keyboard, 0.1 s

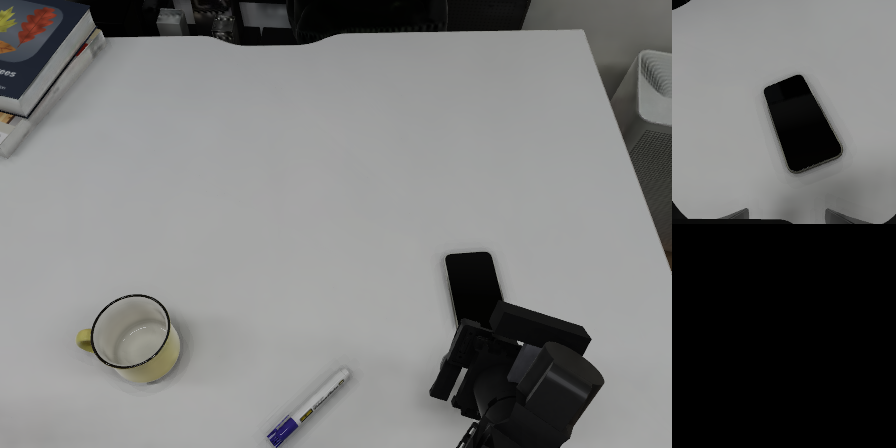R 170 710 214, 5 64 77, 95 20 -23, 66. Camera 771, 0 86 52, 100 -1 0

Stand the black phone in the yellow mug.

> d10 s3 i3 q2 l2 x1
